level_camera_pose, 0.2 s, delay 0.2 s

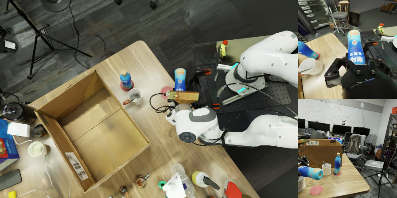R 168 1062 346, 3 61 79, 100 2 -5, 60. Camera 1233, 0 96 27, 100 0 0
R542765337503561579600502495060

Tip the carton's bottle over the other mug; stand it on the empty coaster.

R539765337499557582600506498021
